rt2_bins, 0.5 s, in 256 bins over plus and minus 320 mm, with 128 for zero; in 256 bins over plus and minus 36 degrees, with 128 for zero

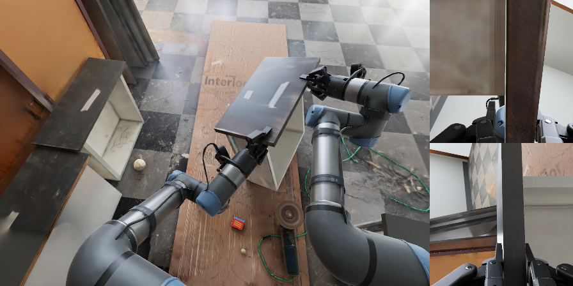R 909 -345 494, 63 65 -43, -20 -40 -90, 22. L 656 -209 482, 82 -57 7, 17 35 92, 36. Camera 256 -72 1091, 49 5 -87, 11 -99 0

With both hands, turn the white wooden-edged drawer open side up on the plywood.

0 128 128 128 128 128 128 254 128 128 128 129 128 128 168
